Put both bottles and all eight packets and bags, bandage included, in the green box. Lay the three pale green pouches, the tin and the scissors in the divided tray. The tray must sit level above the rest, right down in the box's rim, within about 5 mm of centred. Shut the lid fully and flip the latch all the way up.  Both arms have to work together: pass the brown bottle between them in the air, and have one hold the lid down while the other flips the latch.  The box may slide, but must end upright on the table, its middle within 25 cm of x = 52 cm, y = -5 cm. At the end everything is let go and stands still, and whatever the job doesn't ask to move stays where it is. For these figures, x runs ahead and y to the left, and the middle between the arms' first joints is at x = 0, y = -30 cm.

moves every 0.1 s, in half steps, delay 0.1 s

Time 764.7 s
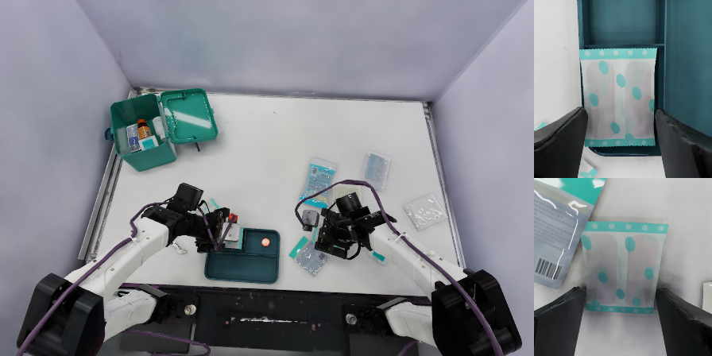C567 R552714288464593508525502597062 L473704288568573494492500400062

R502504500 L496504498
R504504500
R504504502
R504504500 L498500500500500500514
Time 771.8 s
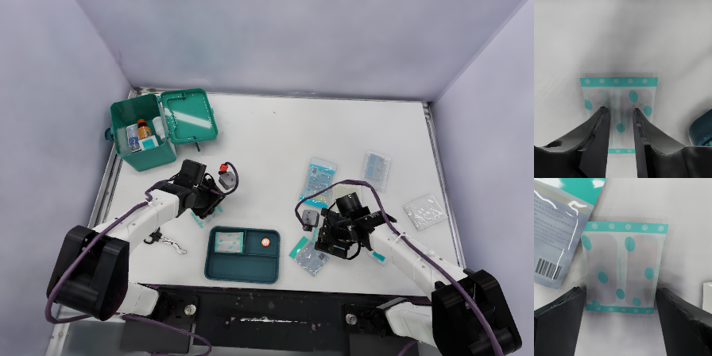C567 R552714288464593508525502597062 L458713314531592526565500424021

R504504500 L487516485494500506491
R504504500 L485516485492498506493
R504504500 L485516485492498506494
R504504500 L485516483492498506495
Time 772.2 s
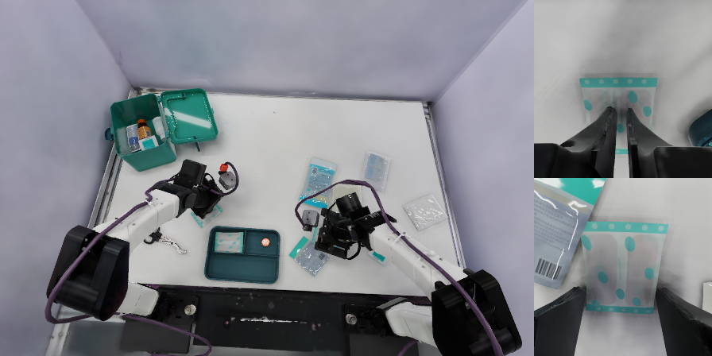C567 R552714288464593508525502597062 L458713315531592526565500424009

R504504500 L485516483492500506495
R504504500 L485516483494500506500
R504504500 L485516485494500506500
R504504500 L485516483492498506500
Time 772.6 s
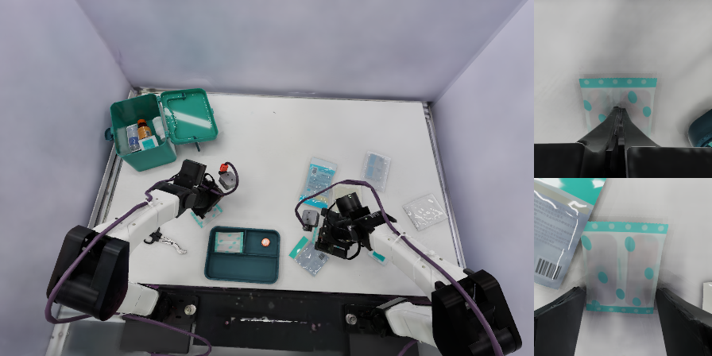C567 R552714288464593508525502597062 L458713314531592526565500424000

R504504500 L485516485492498506500
R504504500 L485516485492500506500
R504504500 L485516485492500506500
R504504500 L487516483492500506500
R504504500 L487514483492500506500
R504504500 L487516483492500506500
R504504500 L487516485492500506500
R504504500 L487516483492500506500
R504504500 L485516485492498506500
R504504500 L494504492492500506500
R504504500 L500492500492500506500
R504504500 L500490500492500506500
R504504500 L498490500494498506500
R504504500 L498482500
R504504500 L498472500
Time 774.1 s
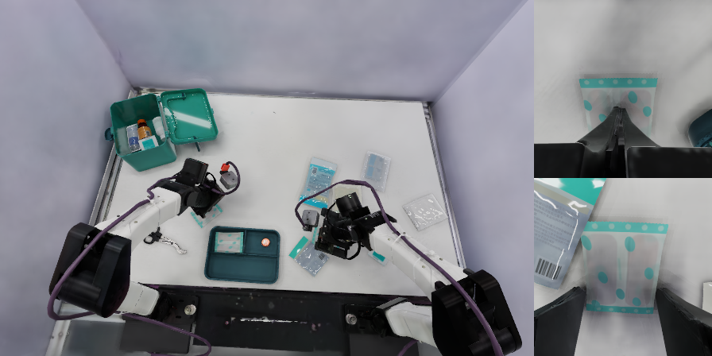C567 R552714288464593508525502597062 L458713315529593524565500424000

R504504500 L494462494498498502540
R502504500 L494450492500500500540
R504504500 L496444498502500498540
R504504500 L498440502506500496539
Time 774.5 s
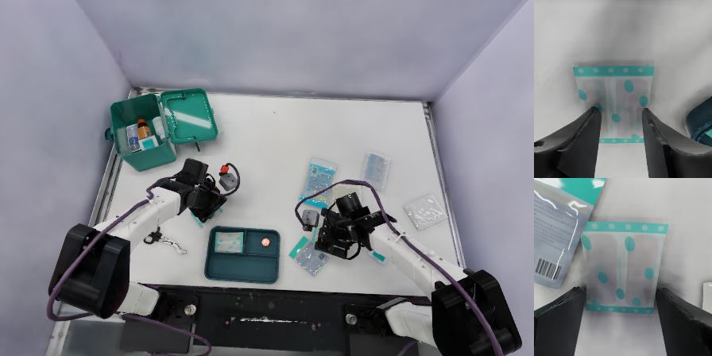C567 R552714288464593508525502597062 L456712312526594520565498424040

R504504500 L500446508506500496535
R504504500 L502456508506500496521
R504504500 L503462512506500496500
R504504500 L503464514508500496500
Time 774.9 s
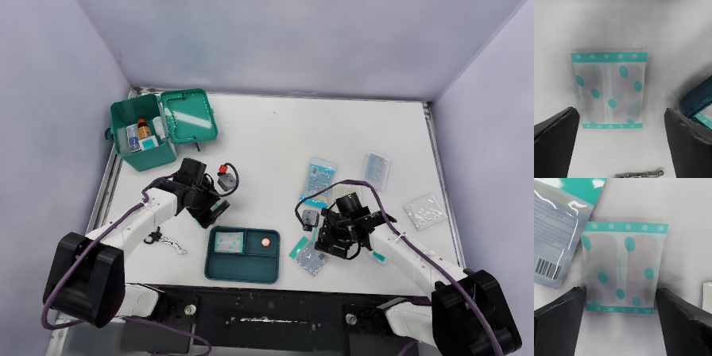C567 R552714288464593508525502597062 L456709310526595520565498424077

R504504500 L505464518508500496500
R504504500 L505464518510500495500
R504504500 L505464518510500495500
R504504500 L505468518510500495500
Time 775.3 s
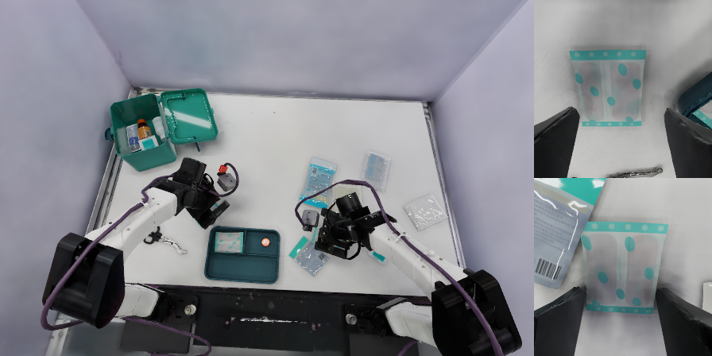C567 R552714288464593508525502597062 L456708310526594520565498424077

R504504500 L503478512506500496500
R504504500 L500492504
R504504500
R502504500 L502504496
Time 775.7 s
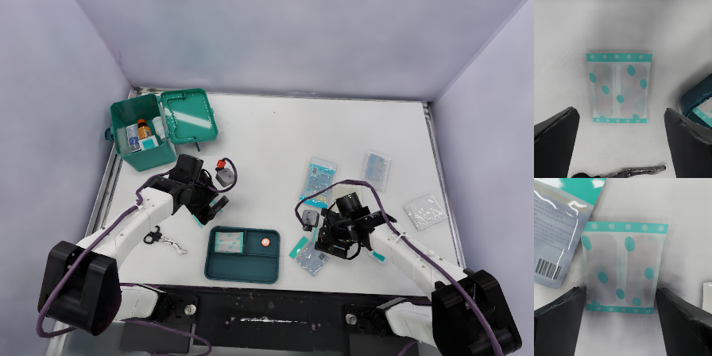C567 R552714288464593508525502597062 L456704313527593524566500424077

R504504500 L504504498
R504504500 L504504500
R504504500 L504504500
R504504500 L502504500
